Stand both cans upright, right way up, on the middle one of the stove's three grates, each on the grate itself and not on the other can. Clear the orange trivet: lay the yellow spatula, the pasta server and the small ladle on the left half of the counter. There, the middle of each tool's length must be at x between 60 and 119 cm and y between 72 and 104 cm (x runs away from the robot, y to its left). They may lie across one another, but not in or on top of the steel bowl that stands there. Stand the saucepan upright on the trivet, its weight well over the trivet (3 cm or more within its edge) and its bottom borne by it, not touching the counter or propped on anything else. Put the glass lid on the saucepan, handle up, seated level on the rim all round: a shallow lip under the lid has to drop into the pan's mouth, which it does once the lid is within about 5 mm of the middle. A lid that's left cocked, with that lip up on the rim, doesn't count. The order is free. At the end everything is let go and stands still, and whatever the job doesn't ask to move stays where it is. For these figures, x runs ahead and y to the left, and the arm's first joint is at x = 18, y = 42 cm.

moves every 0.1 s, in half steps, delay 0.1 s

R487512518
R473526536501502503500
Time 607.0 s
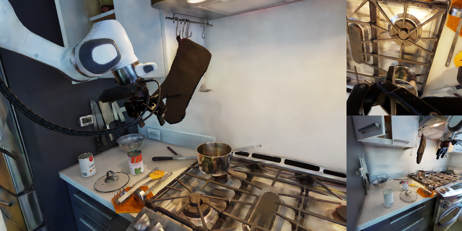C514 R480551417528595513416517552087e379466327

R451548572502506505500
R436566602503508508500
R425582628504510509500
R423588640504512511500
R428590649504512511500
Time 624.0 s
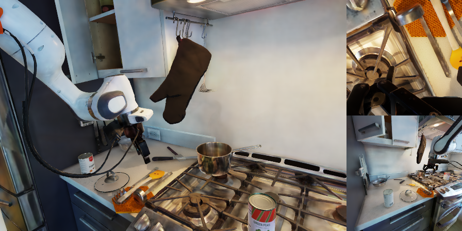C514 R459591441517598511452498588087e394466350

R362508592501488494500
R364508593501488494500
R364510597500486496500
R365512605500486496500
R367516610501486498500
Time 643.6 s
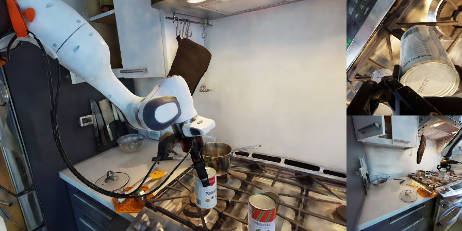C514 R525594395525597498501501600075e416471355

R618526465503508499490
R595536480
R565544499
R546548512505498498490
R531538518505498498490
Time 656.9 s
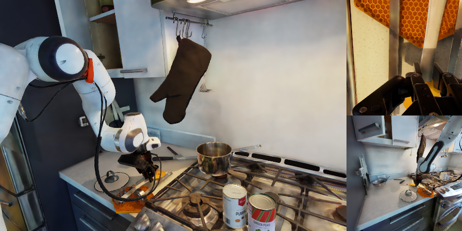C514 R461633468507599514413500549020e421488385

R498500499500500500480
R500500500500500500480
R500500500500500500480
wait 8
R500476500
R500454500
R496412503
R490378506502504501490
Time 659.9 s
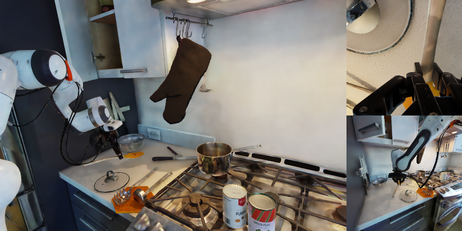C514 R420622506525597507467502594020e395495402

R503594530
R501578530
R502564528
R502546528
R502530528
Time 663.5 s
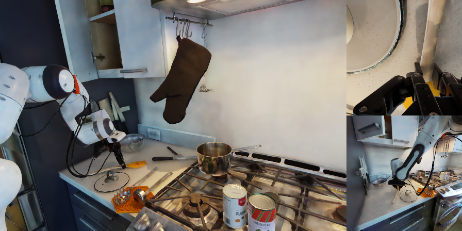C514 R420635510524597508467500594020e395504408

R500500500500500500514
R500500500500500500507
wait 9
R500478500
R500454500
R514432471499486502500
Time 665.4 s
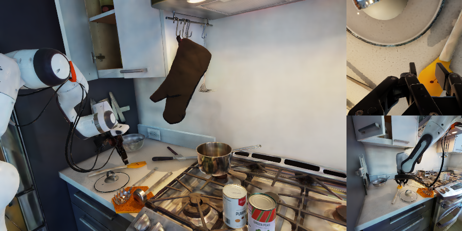C514 R429622495519598508445504584034e401490396

R562468332495432515500
R557468336495434515500
R549466357496440512500
R543468374497444510500
R532470404501454507500
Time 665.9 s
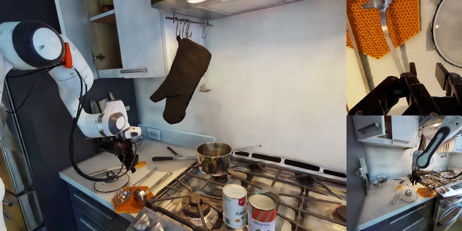C514 R442619465506600505417502556034e409478379

R526476426502462505500
R518480451504472502500
R513484470504480502500
R507488490504488500500
R505490503505494498500
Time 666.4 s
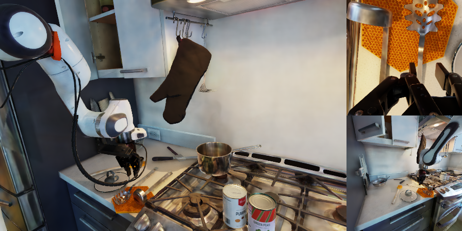C514 R446616453502600504409500541034e409474371

R504490509505496498500
R505492512
R505492512
R507492513
R506492510
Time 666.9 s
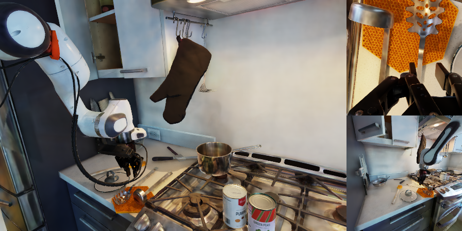C514 R446616453502600506408500539034e408474370

R505494507
R503498504
hold
hold
hold
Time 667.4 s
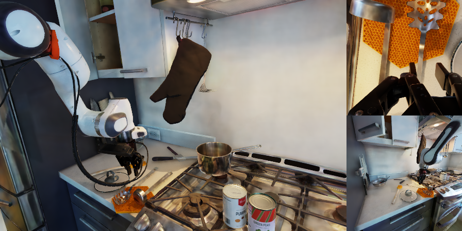C514 R446615454503600507408500539034e409474370

R500518500
R501534503
R501552503498498499500
R504568506
R505574507
R508576511498498499500
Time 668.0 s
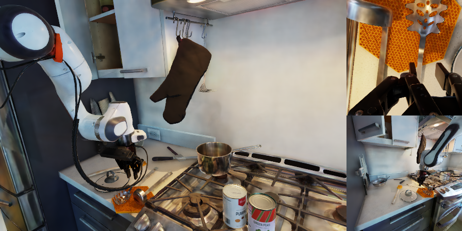C514 R446621453502600507407499538034e411475372

R507562513
R506550514
R508534515
R510522516
R510516516
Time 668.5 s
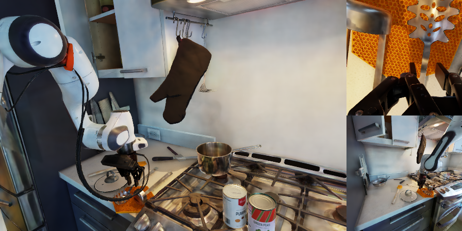C514 R445627453501600508407498537034e415479376

R510514516
R509514513
R507516513
R505514512
R504512509
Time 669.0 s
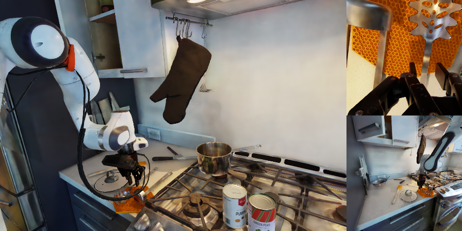C514 R446629455502600507407500537034e415479377

R503508504
R502502501
hold
R499496497
R499496497
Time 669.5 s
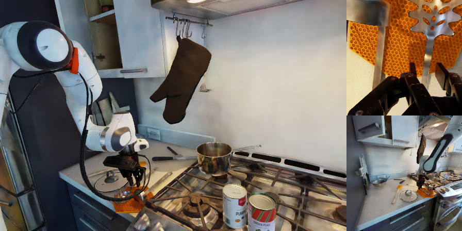C514 R447629455503600507407500538034e416481378

R499496497
R499496497
R499496497
R499496497
R499496497
R499496497
R499496497
R499496497
R499496497
R499496497
R497496496
R497498496
R497500496
R497500496
R497500496
R497500496500500500466
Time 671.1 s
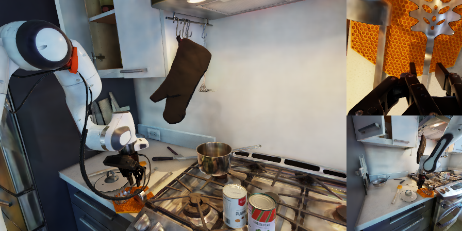C514 R447629455503600507407500538032e415480378

R498500499500500500466
R498500499500500500469
R500500500500500500479
R500500500500500500488
R500500500500500500490
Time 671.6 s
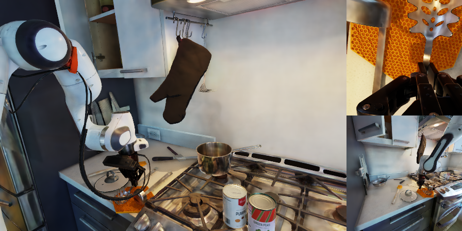C514 R446629455503600506407500538010e415479377

R500500500500500500490
R500500500500500500490
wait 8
R500478500
R500454500
R500414504
R498380508
R481372547502514501490
R466380586504526502490
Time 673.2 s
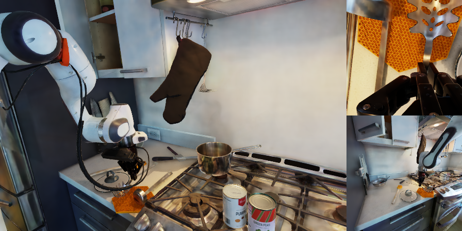C514 R446616456504600506408502539010e411476374

R447416628504538502490
R434452659503544504490
R431482674503548504490
R440502682501548503490
R452516682501548503490
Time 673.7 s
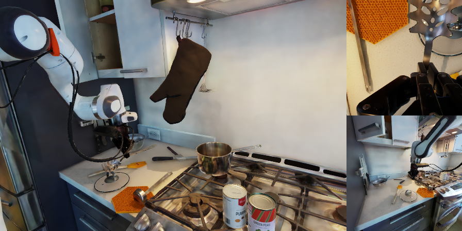C514 R432601482507600507423501563010e405477378

R462522680500548500490
R467522674500546500490
R467522669500544500490
R468530663500540500490
R469540657500538500490
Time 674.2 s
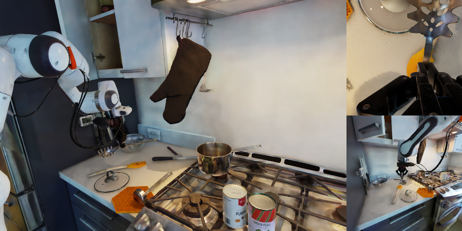C514 R423600508508600506443500582010e405490394

R475568635499532497490
R481592618499526497490
R493608586499518497490
R501612561500510500490
R509608540
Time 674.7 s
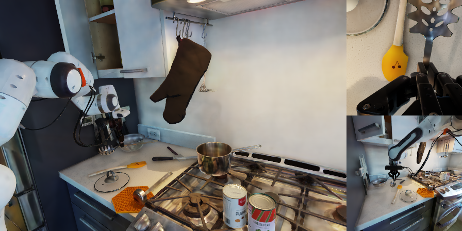C514 R418611522509600504454500589010e403503406

R511602532
R510594530
R504592527
R503578526
R503564526
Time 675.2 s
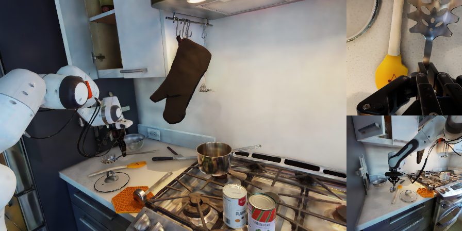C514 R419625522508600503455501589010e404512411

R503544526
R503530526
R504524524
R503522521
R504524520
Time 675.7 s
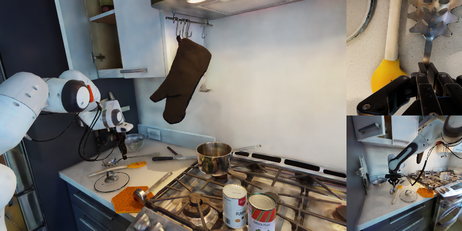C514 R419628523508600503455501589010e404515412

R504524520
R503522517
R500516513
R500508509
R501504503
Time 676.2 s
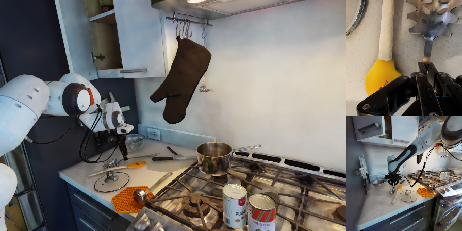C514 R419631526509599505455500589010e404517413

hold
R500504496
R500504496
R500504496
R500502496498500499524
R500502496498500499524
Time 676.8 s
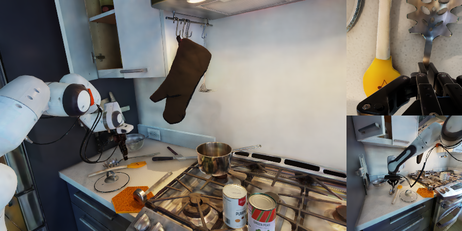C514 R419631526509599505455500589010e404518413

R500502496498500499523
R499498497500500500515
R500492500500500500506
R499490502
R499490502
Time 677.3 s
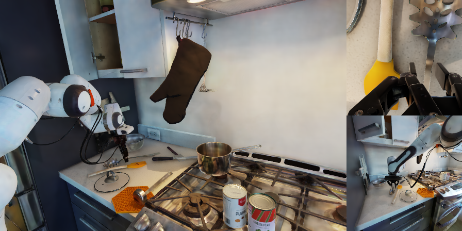C514 R419632525509599504455500589034e404518414

R500492500
R498494499
R499494497
R500496496
R500496496
R500496496
R500498496
R498476495
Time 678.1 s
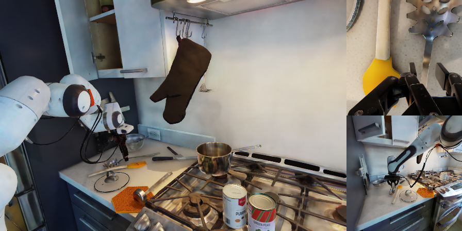C514 R419631526509599505455500589034e404517413

R498456495
R504426482
R509404469497496501500
R526416430496488503500
R541436395496482504500
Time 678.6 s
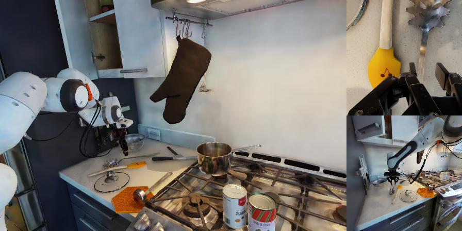C514 R421619526511599505455500589034e404511410

R557466363494474508500
R561486347496472509500
R561498338497468510500
R557500332499466511500
R554498330499466511500
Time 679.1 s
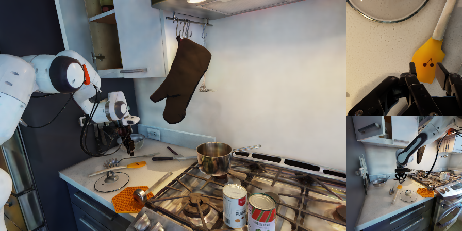C514 R436616502509600502442504582034e410495397

R555494328499466511500
R554492330501466512500
R554492335501466512500
R553492341502466510500
R551492349502466510500
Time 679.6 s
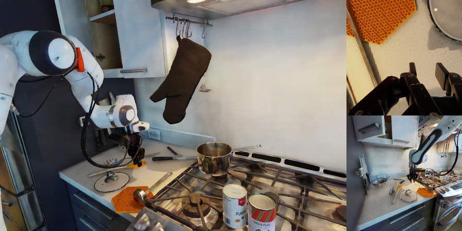C514 R450616472505600499428504569034e414483383

R544492368504470509500
R538492385504474509500
R527490411505478507500
R519492431506480505500
R510492458507484504500
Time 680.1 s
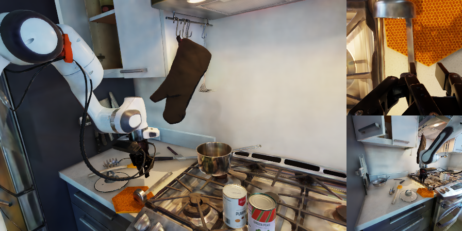C514 R461616448501600497418503557034e414476372

R504494475507488504500
R497494492507492504500
R495494502507494504500
R495494506507496504500
R496494509507496504500
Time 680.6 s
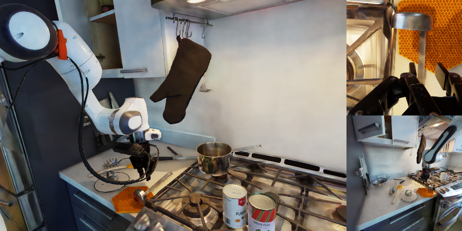C514 R461616445501600496417503555034e414475369

R496496507507496504500
R496496507507496504500
R497496505508498502500
R498496504
hold
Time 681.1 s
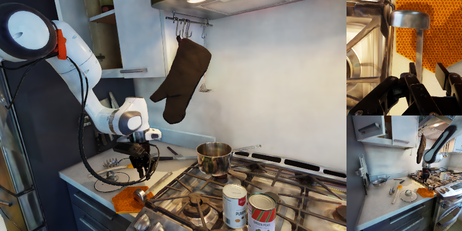C514 R461615446500600500416500554034e414475369

hold
hold
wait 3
R502518501
R502536501
R502554501498498499500
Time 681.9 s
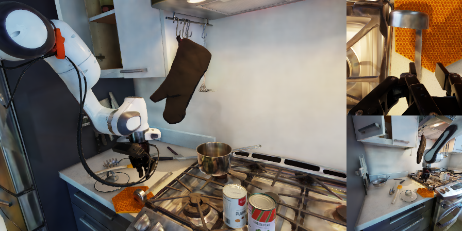C514 R460616446500600501416500554034e414475369

R504570502
R507578504
R510582503
R511578505496498498500
R510572507
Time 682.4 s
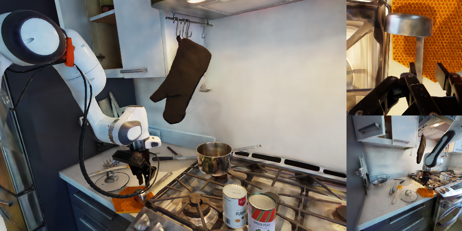C514 R459626445499600501415498553034e418478372

R511558510
R512544513
R513530513
R513522513
R513516513
